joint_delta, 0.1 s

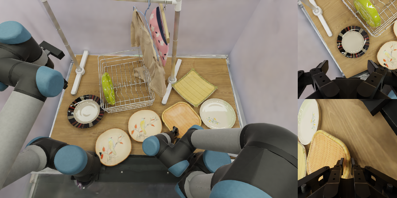R joints -134 -94 160 -151 -128 171, 157 -167 38, 38 -48 -79, -71 40 -58, 15. L joints -197 -123 114 -84 -86 14, 300 376 358, 8 5 -100, -50 -86 -9, 85. Camera -118 -35 981, 47 2 -88, 1 -100 -1

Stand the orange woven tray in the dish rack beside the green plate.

R509479492535495512485
